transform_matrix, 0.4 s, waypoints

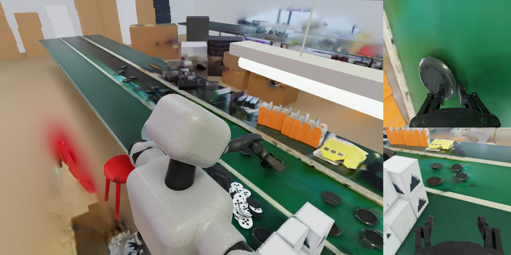R 259 -443 225, 90 34 -28, 35 -94 -1, 72. L 729 182 22, 64 -7 -76, -76 9 -65, 23. Camera -211 -349 868, 50 70 -52, 81 -58 0
right matrix: 0.268 0.349 0.898 0.259 0.089 -0.937 0.337 -0.443 0.959 -0.010 -0.282 0.225; gripper: 0.072
left matrix: -0.117 -0.758 0.642 0.729 -0.993 0.092 -0.073 0.182 -0.004 -0.646 -0.764 0.022; gripper: 0.023

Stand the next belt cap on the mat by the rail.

left matrix: -0.119 -0.760 0.639 0.730 -0.993 0.095 -0.072 0.183 -0.006 -0.643 -0.766 0.022
